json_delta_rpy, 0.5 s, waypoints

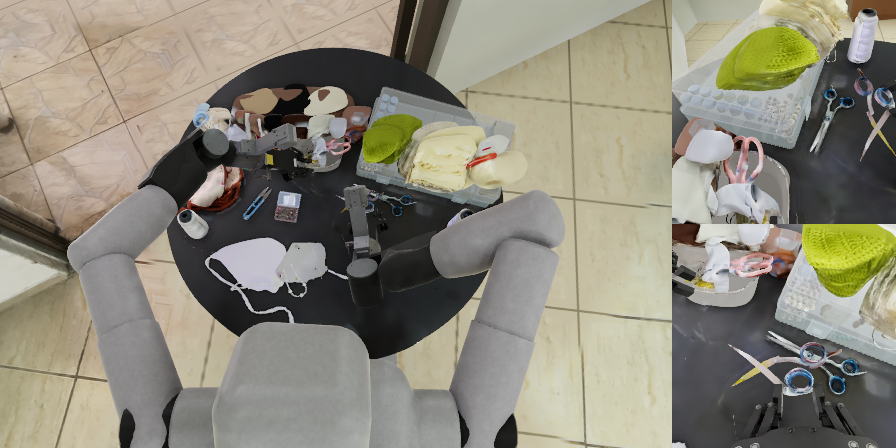R 428 -101 92, 74 -8 -67, 7 -98 19, 29. L 560 46 68, 16 -76 -63, -99 -12 -10, 18. Camera 69 -21 1147, 30 -1 -95, 1 -100 1

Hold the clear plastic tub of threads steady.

{"right": {"position": {"x": -37.1, "y": -56.5, "z": -34.5}, "rotation": {"roll": 19.7, "pitch": 7.0, "yaw": -3.7}, "grip": 0.24}, "left": {"position": {"x": 0.9, "y": -3.2, "z": 9.8}, "rotation": {"roll": 6.8, "pitch": 6.6, "yaw": 17.8}, "grip": 0.26}}
